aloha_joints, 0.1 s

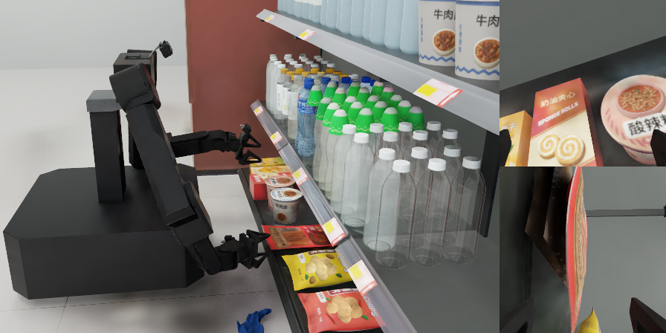R joints -21 35 90 -48 28 -62 2, 397 -233 50, 87 48 -6, 7 1 100, 67. L joints -4 -11 -5 106 -6 -3 -32, 442 227 217, 93 0 -36, -12 -95 -30, 99. Camera 129 -1758 892, 13 93 -34, 99 -14 0
[-0.068, -0.196, -0.079, 1.844, -0.108, -0.054, -0.562, 0.99, -0.370, 0.606, 1.564, -0.846, 0.482, -1.073, 0.029, 0.67]

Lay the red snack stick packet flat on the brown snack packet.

[-0.072, -0.197, -0.078, 1.841, -0.107, -0.053, -0.555, 0.99, -0.358, 0.632, 1.571, -0.880, 0.504, -1.080, 0.049, 0.68]
